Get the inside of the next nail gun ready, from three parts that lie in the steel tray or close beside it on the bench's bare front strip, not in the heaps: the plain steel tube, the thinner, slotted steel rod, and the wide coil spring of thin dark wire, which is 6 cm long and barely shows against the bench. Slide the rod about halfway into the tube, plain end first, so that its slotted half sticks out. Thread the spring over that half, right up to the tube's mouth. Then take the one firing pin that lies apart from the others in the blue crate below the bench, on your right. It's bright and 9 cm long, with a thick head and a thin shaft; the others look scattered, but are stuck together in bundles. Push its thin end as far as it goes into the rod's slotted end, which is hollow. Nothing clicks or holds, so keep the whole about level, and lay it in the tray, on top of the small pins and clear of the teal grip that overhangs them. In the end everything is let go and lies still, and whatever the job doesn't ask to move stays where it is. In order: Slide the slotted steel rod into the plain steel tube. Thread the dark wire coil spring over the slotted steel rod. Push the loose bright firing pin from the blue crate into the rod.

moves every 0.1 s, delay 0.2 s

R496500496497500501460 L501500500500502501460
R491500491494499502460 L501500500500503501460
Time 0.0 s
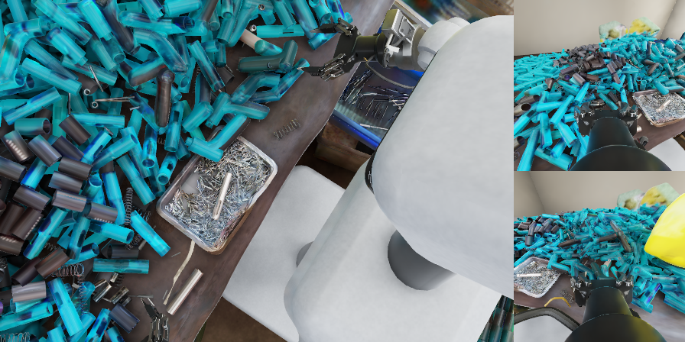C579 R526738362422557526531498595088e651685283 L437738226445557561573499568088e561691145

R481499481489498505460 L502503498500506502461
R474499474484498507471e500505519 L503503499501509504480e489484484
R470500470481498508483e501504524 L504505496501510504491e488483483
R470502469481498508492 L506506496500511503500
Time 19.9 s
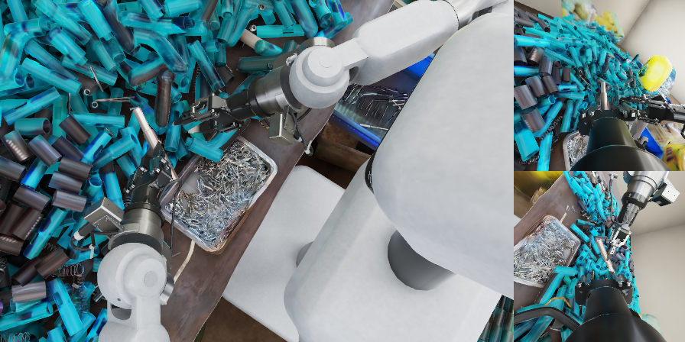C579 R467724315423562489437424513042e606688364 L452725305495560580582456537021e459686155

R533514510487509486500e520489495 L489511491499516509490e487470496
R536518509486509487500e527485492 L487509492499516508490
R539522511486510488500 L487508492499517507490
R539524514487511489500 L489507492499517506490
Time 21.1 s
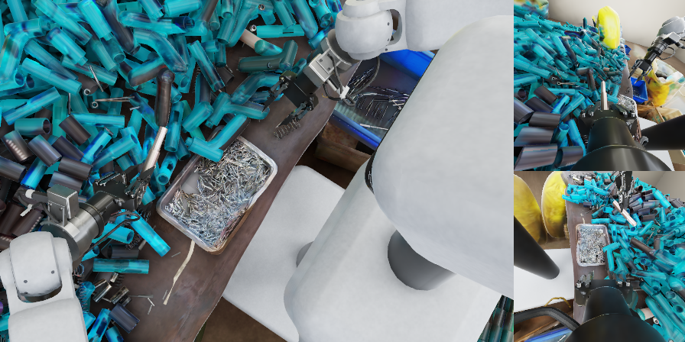C579 R510749327450582472430481569042e635666352 L448733297540566564591478465021e445674165

R530522513491509495500 L490500495499513502490e487486520
R520515509495507497500 L489501494499508502490
R508506505498503499500 L492501494499504502490
R503502501 L494500496
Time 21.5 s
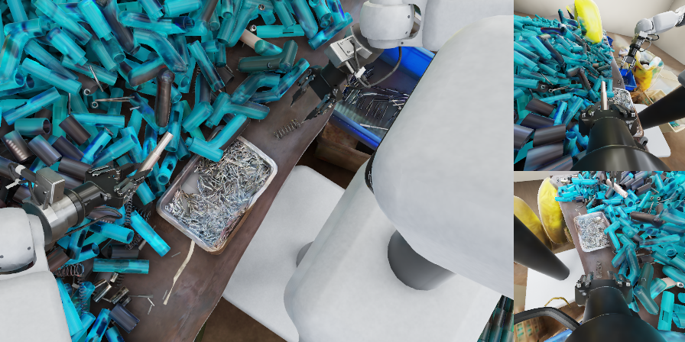C579 R525760333452582468442498581042e644670340 L446734296552568551581480444021e439672175

L495500495
L496500495
L496500495
L497499497
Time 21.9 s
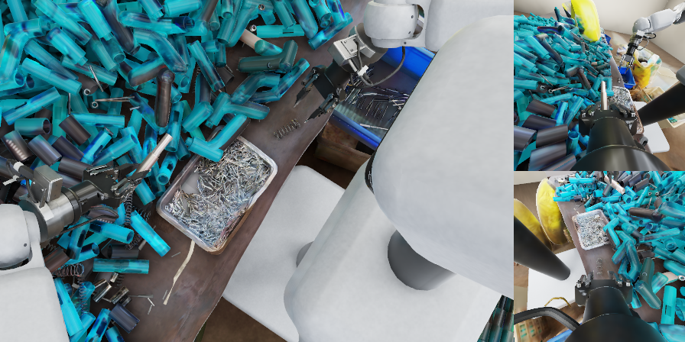C579 R526761334453582467442499582042e645670338 L446734296552569550580480444021e438671176

L499499498
hold
hold
hold
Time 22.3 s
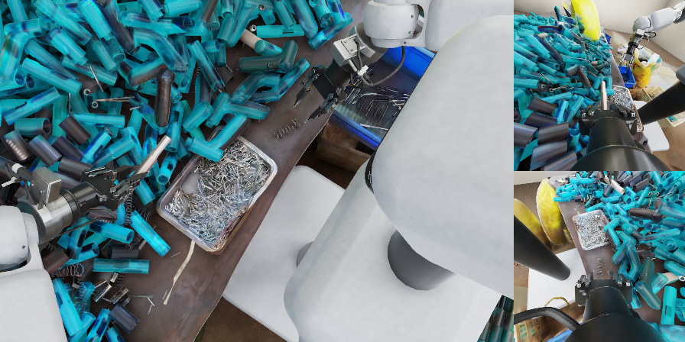C579 R526761333453582467442499581042e645670339 L445734295552569550580481444021e438670176

hold
R493510494
R487517490
R488519487
R491517491
R494515493
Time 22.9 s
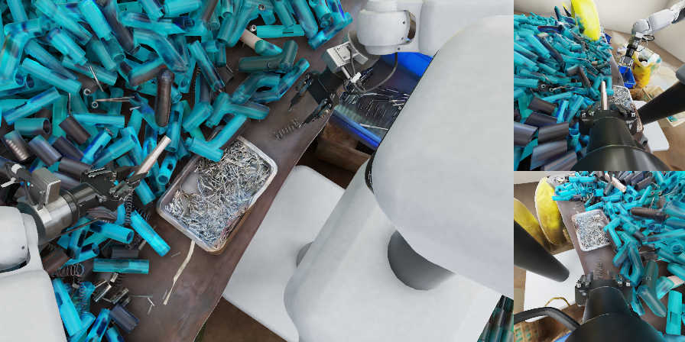C579 R521765331452582467442499581042e642672342 L445734295552569550580480444021e438670176

R496513495
R497510497
R498508498
R499507499
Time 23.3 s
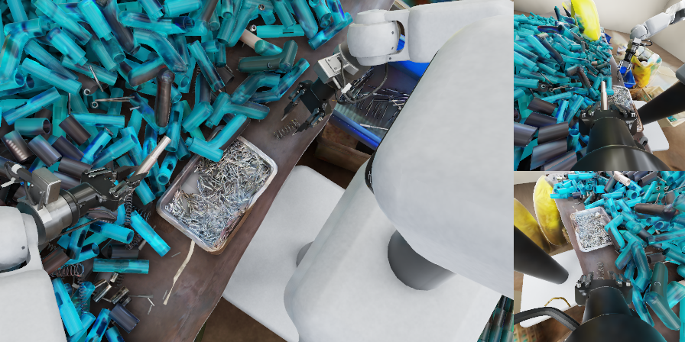C579 R519770328452581467442499581042e639674345 L445734295552569550580480444021e438670176

R500508499
R500508499
R500508499
R499506499
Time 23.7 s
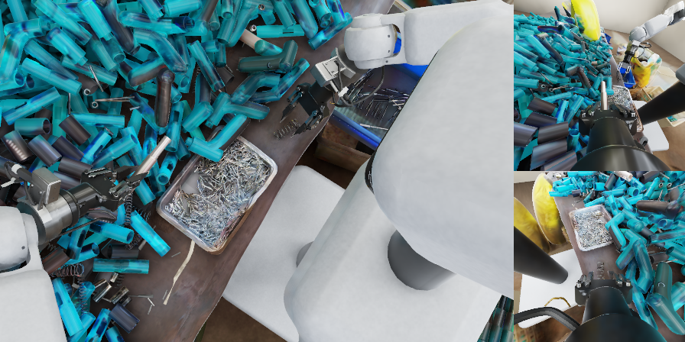C579 R519773328453582467442499581042e638676346 L445734295552569550580480444021e438670176

R500504499
hold
hold
hold
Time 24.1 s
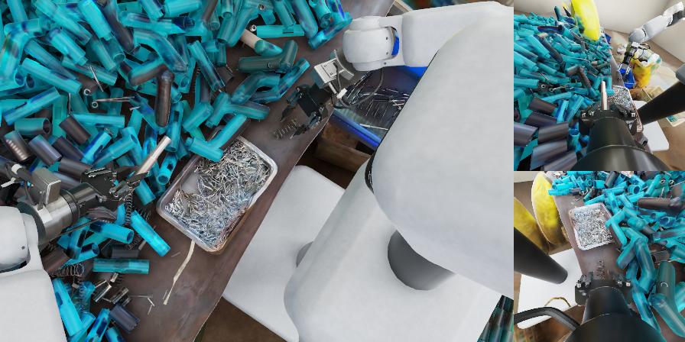C579 R519774328453582467442499581042e637677346 L445734295552569550580480444021e438670176

R500501499500500500494
R500501499500500500494
R500500500500500500488
R500500500500500500488
R500500500500500500488
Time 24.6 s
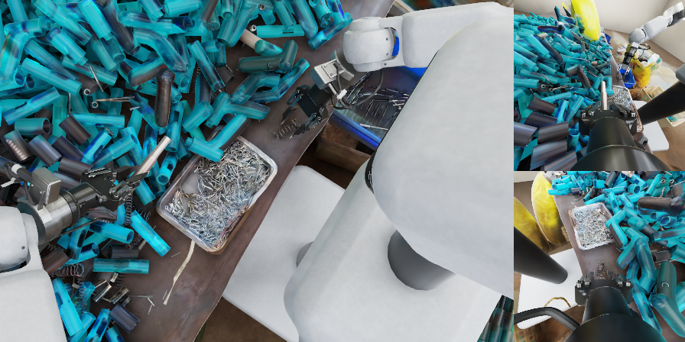C579 R519774328453582467442499581035e637677346 L445734295552569550580480444021e438670176

R500500500500500500488
R500500500500500500488
R500500500500500500488
R500500500500500500494
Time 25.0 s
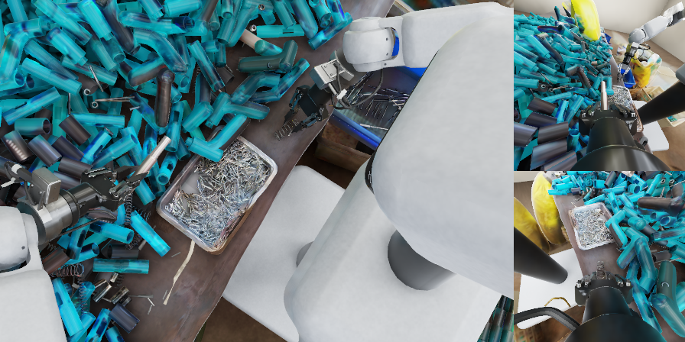C579 R519774328453582467442499581023e637677346 L445734295552569550580480444021e438670176

R500500500500500500494
R500500500500500500494
R500500500500500500504
hold
